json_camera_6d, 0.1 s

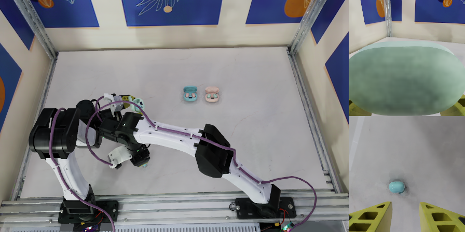R -128 149 956, 0 48 88, -48 -77 42, 26. L -134 -31 972, 94 -30 17, 34 80 -49, 58. Camera 959, -2 -51 -86
{"right": {"position": [-0.128, 0.149, 0.956], "rotation": [-0.878, 0.422, -0.227, -0.479, -0.770, 0.420], "gripper": 0.026}, "left": {"position": [-0.134, -0.031, 0.972], "rotation": [-0.008, -0.518, -0.855, 0.345, 0.802, -0.489], "gripper": 0.058}}

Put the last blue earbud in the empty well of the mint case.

{"right": {"position": [-0.120, 0.165, 0.974], "rotation": [-0.867, 0.453, -0.205, -0.494, -0.738, 0.459], "gripper": 0.025}, "left": {"position": [-0.134, -0.031, 0.972], "rotation": [-0.008, -0.517, -0.856, 0.344, 0.802, -0.487], "gripper": 0.047}}
